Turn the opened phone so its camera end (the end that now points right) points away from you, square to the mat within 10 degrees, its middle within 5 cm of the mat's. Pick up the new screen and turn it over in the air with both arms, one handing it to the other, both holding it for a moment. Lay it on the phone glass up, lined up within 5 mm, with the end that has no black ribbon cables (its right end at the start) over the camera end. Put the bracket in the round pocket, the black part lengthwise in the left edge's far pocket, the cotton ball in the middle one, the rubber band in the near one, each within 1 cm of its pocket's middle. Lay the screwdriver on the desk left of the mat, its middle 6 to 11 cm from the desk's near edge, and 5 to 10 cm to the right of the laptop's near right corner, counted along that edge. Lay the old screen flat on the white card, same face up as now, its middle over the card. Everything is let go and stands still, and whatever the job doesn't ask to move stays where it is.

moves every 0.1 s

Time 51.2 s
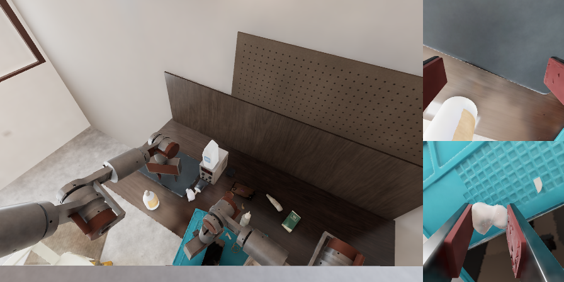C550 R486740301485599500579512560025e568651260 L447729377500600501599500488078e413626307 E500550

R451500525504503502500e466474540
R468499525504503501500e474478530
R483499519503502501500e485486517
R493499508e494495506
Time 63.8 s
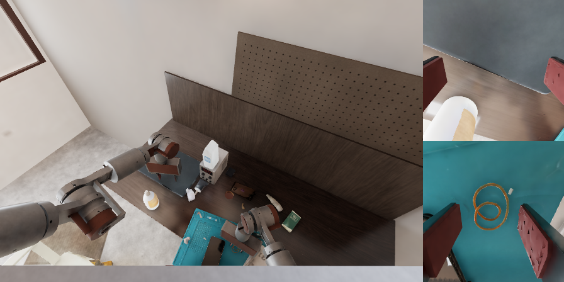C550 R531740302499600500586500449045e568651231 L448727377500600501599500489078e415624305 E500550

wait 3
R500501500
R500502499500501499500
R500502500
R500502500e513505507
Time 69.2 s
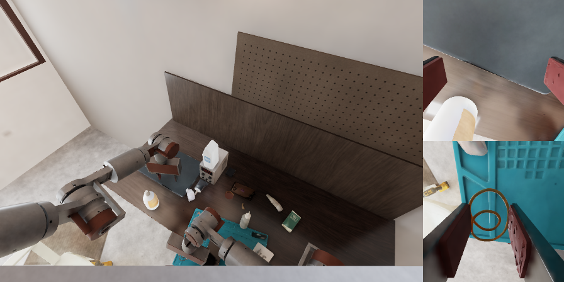C550 R473738293480598503592520465029e559647252 L448727377500600501599500489078e415624305 E500550

R480498498e489494506
R496499501
hold
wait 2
R500503500
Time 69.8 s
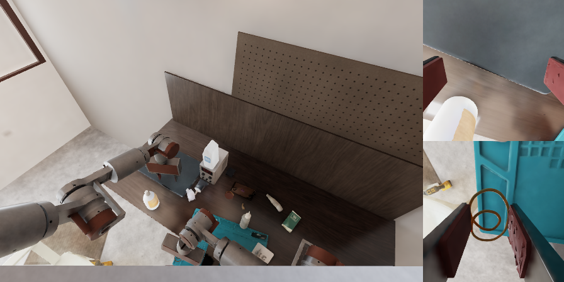C550 R470738293480598504592520466029e557645253 L448727377500600501599500489078e415624305 E500550

R500507501
R499509501
R497510501
R498506501
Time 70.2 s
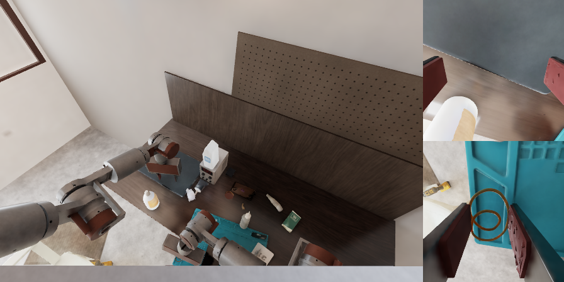C550 R470742293480598504592520466029e556644254 L448727377500600501599500489078e415624305 E500550

R499501500500499501514e503500506
R500499500500499501514e504501505
R501500501500500500506
hold
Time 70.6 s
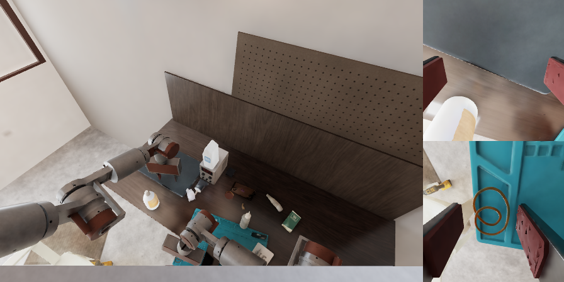C550 R470742293479598504592521467042e557645255 L448727377500600501599500489078e415624305 E500550

hold
hold
R502490500
R505481500
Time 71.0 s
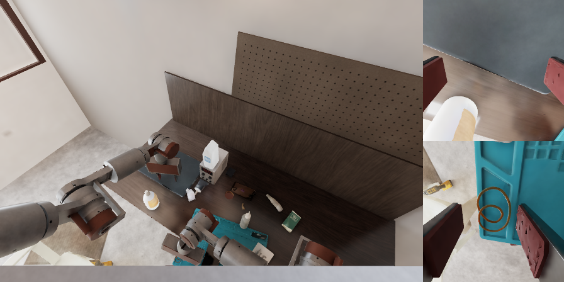C550 R470738294479598504592521467042e558645255 L448727377500600501599500489078e415624305 E500550

R507479500500500500488
R508479501500500500488
R505488501500500500495
R502498500
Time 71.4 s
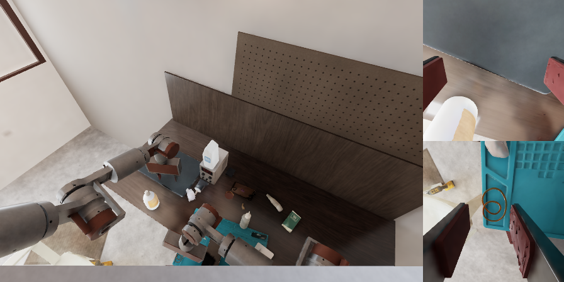C550 R472731294478598505592522467031e561647255 L448727377500600501599500489078e415624305 E500550

hold
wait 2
R503499501499503500500e501500499
R513497505497511500500e505503495
R528495511494521500500e512506490
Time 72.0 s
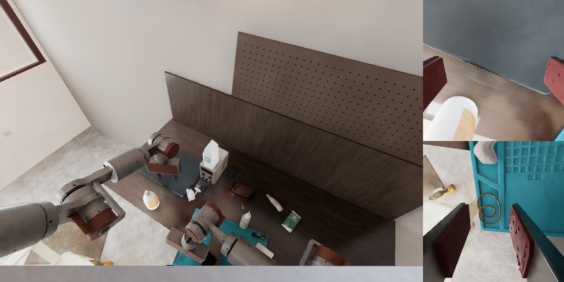C550 R476731296479598504587520455031e563648253 L448727377500600501599500489078e415624305 E500550

R545495518492531499500e518509486
R562496522491538498500e522510483
R579497524491543496500e526511480
R594498523492546494500e528510478
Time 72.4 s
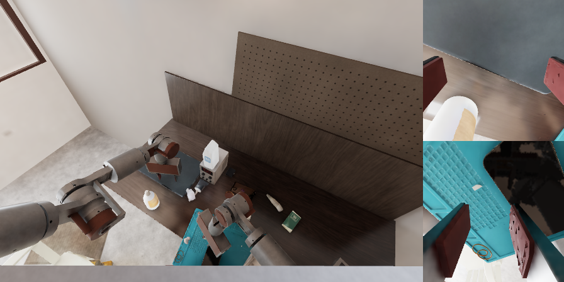C550 R504728306485599502547509412031e572652246 L448727377500600501599500489078e415624305 E500550

R603499519493546493500e528509477
R605499512494543492500e527507479
R596498505496538491500e524505482
R576498500497529493500e519503486
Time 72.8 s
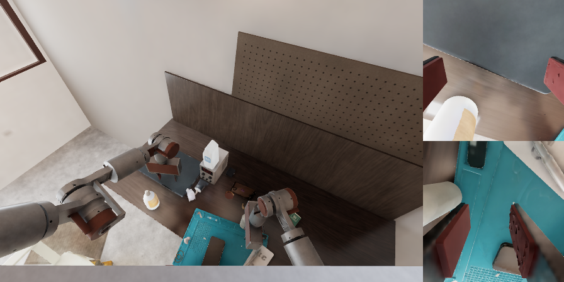C550 R544727312497600500489500401031e582655238 L448727377500600501599500489078e415624305 E500550

R546498498498517496500e512502491
R517499498500506498500e505501496
R503500500
hold
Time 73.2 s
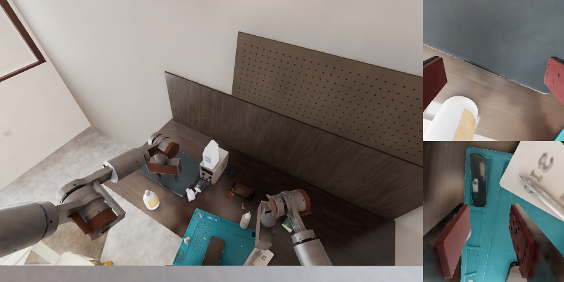C550 R553727311500600500479500402031e585655237 L448727377500600501599500489078e415624305 E500550

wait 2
R502512504500499500500e502500504
R506535512500496500500e505500512
R507539513500496500500e506500514
R504519507e503500508
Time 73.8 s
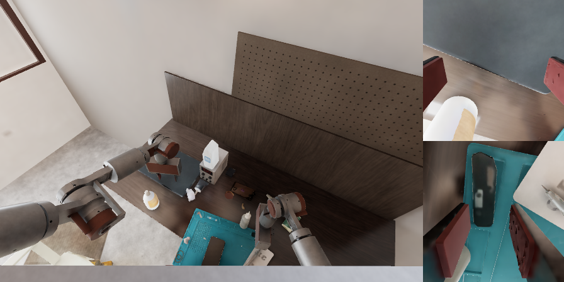C550 R554739314500600499482499402031e587655239 L448727377500600501599500489078e415624305 E500550

R501503502
hold
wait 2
R500505503
R500510505
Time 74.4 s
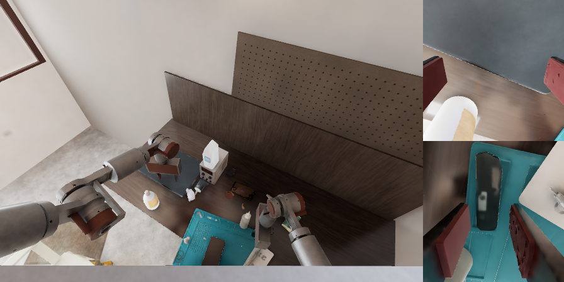C550 R555741315500600499483499402031e587655240 L448727377500600501599500489078e415624305 E500550

R500511503
R500510501
R500506500499499500478
R500502500500499500478
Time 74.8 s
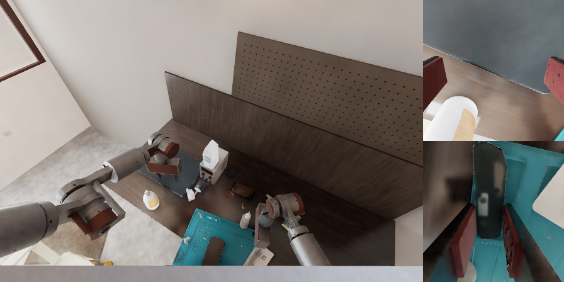C550 R555744316500600500483500401020e587655242 L448727377500600501599500489078e415624305 E500550

R500500500500500500490
R500500500500500500490
R500500500500500500491
R498491498
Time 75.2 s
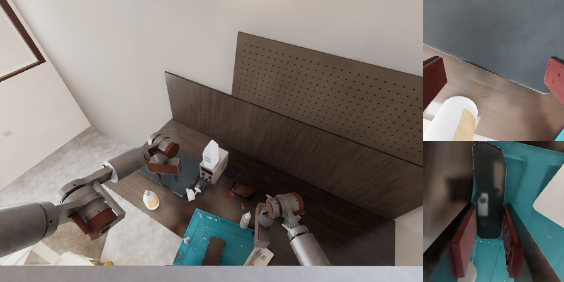C550 R555744316500600500483500401019e587655242 L448727377500600501599500489078e415624305 E500550

R497482495
R491471486
R486463478
R487470480
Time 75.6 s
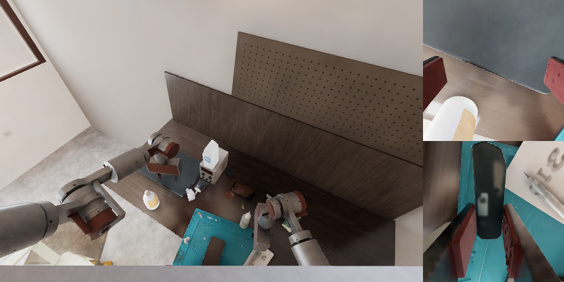C550 R551731310500600500484500401019e585655236 L448727377500600501599500489078e415624305 E500550

R491479485
R495489492
R498497497
hold
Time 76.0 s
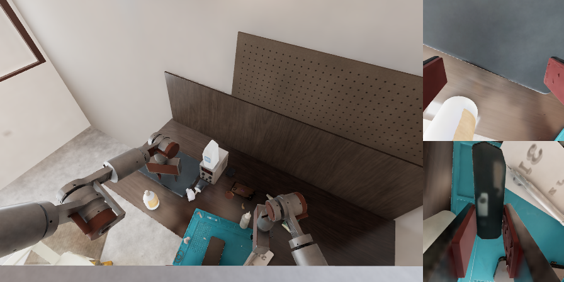C550 R549727307500600500484500401019e584655234 L448727377500600501599500489078e415624305 E500550

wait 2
R491501502500497501490e498500503
R466503507501488504490e493499512
R435504511502476508490e487497524
R412503512503467510490e482495534
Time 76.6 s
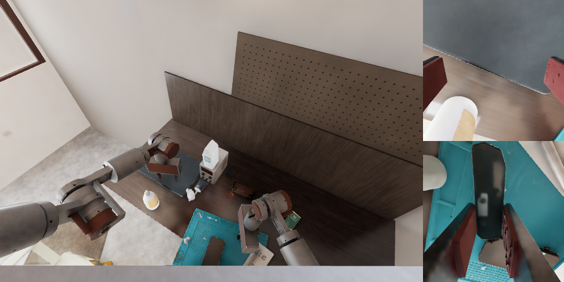C550 R530729309492600500509500400019e580654241 L448727377500600501599500489078e415624305 E500550

R401503510505461510490e478492542
R402505506506457509490e476488546
R414507505507457507490e476484548
R432510507509460503490e476481548
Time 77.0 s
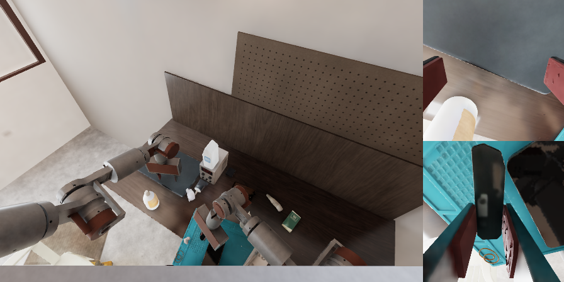C550 R492732310481598499565512425019e570649259 L448727377500600501599500489078e415624305 E500550

R452513514510464500490e478478545
R471513522510470498490e480478540
R486510527509477497490e483479533
R495507526508483497490e487483525
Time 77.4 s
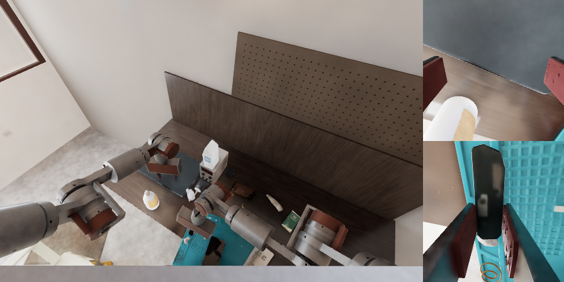C550 R482738317482598504589518458019e563641273 L448727377500600501599500489078e415624305 E500550

R498503518505490498490e492489515
R499501508502497499490e495495506
R499500502
hold
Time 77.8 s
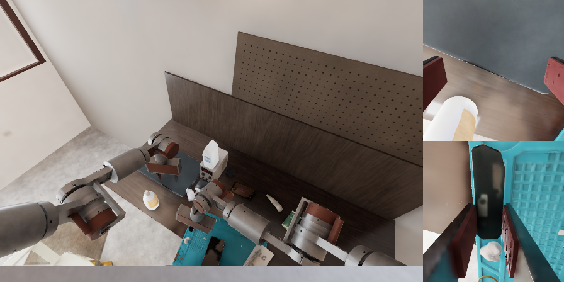C550 R481739322484598507592518466019e561639277 L448727377500600501599500489078e415624305 E500550

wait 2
R499503500
R498506500
R498508500
R497509501
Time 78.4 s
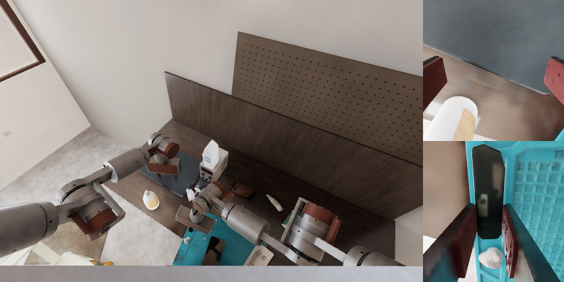C550 R481741322484598507592518466019e559638276 L448727377500600501599500489078e415624305 E500550

R498506501500500501514e492499493
R499501500500499501511e497502493
hold
hold
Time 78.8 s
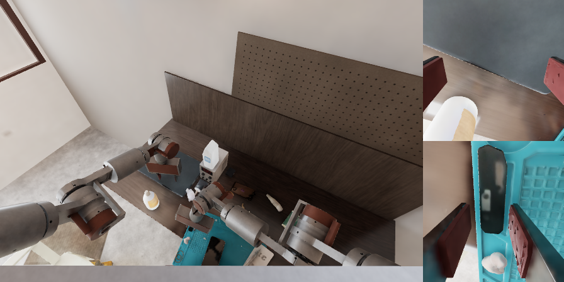C550 R480742323483598507592519467030e558638275 L448727377500600501599500489078e415624305 E500550

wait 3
R502492499
R503484498
R509472496
R512462494
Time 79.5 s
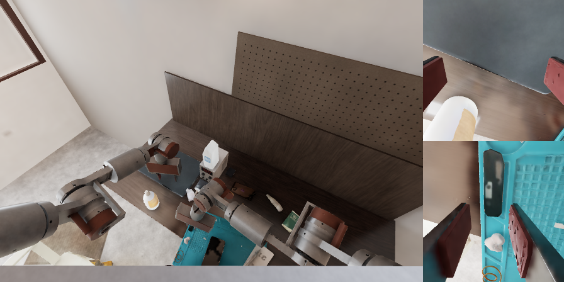C550 R481734322482598507593519467030e563640275 L448727377500600501599500489078e415624305 E500550

R512470495
R509479497
R505490499
R501498500
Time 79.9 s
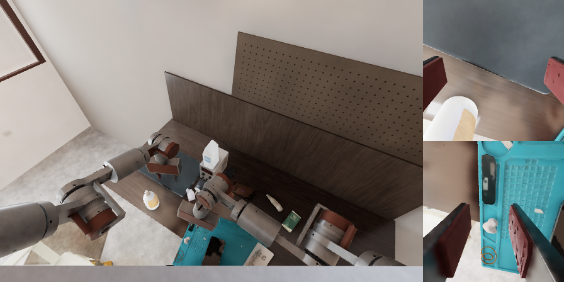C550 R484725320482598507593519467030e570643275 L448727377500600501599500489078e415624305 E500550

hold
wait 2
R508503497499502499500e505503496
R527511488497508499500e520512486
R553521476495514498500e539522473
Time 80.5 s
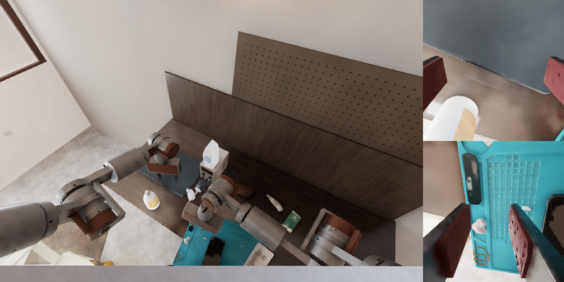C550 R492728317484599506590517459030e575646270 L448727377500600501599500489078e415624305 E500550

R577527464494518496500e554527460
R592527456494520494500e562525449
R598523451494520492500e563519445
R593516451496518491500e558511447
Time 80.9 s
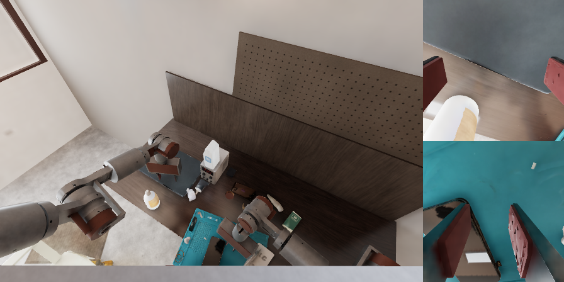C550 R529737299494600502575506434030e599655252 L448727377500600501599500489078e415624306 E500550

R576509459497514492500e548505455
R548504473498508495500e530501472
R519501489499503498500e512500488
R504500498
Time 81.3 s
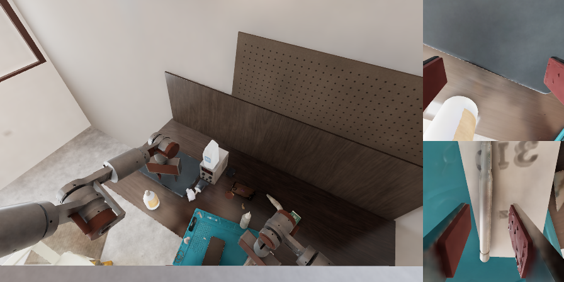C550 R546739289500600499568499427030e610656240 L448727377500600501599500489078e415624305 E500550

hold
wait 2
R495504499501501500500
R490508498501502501500
R493506498
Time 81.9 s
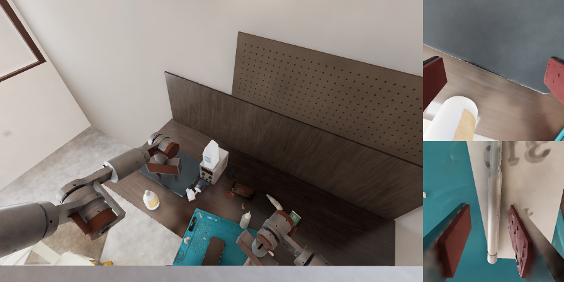C550 R544740290500600500567500425030e609656240 L448727377500600501599500489078e415624305 E500550

R498507499
R500510500
R500507500500500500470
R499502500500500500470
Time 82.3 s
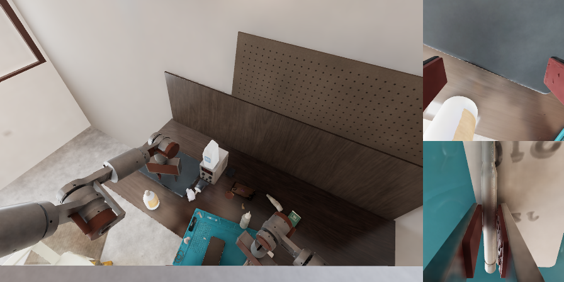C550 R544743290500600500566500425011e608657240 L448727377500600501599500489078e415624305 E500550

R499500500500500500488
R500500500500500500491
R500500500500500500491
R500500500500500500491
R500494501
R499489501
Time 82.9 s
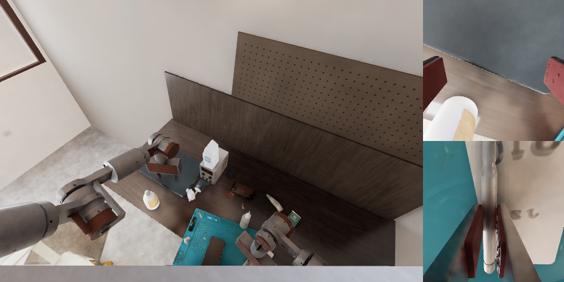C550 R543742290500600500567500425010e608657240 L448727377500600501599500489078e415624305 E500550

R496479502
R494472504
R495477504
R496484503
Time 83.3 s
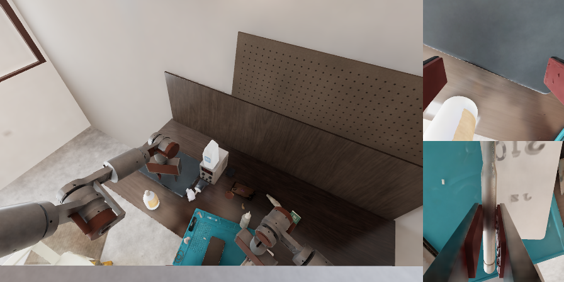C550 R542733290500600500567500426010e607657241 L448727377500600501599500489078e415624305 E500550

R498493501
R499498501
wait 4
B501504500
B503508500
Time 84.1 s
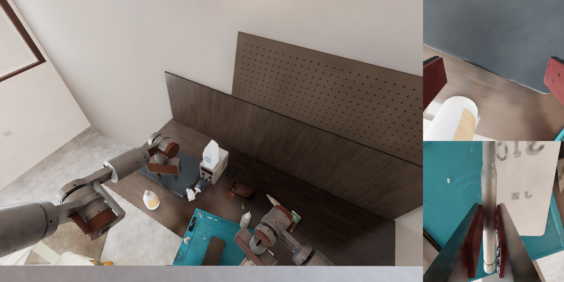C550 R541732291500600500567500426010e607657242 L448727377500600501599500489078e415624306 E500550

B504513500
B505515500
B506517500
B507517500
